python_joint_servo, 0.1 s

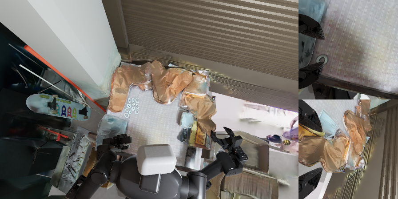R joints 4 -7 -46 -130 31 47 94, 378 -427 227, 74 35 -57, 42 -91 -2, 92. L joints 51 25 1 -153 -53 40 -78, 152 208 75, 11 -33 -94, -95 -31 0, 59. Camera 145 32 1368, 29 6 -96, 20 -98 0
right.servo_j([0.069, -0.123, -0.798, -2.265, 0.534, 0.821, 1.639])
right.gripper.move(0.092)
left.servo_j([0.897, 0.436, 0.015, -2.663, -0.933, 0.706, -1.369])
left.gripper.move(0.059)

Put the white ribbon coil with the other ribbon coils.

left.servo_j([0.922, 0.394, 0.001, -2.654, -0.981, 0.684, -1.358])
left.gripper.move(0.060)
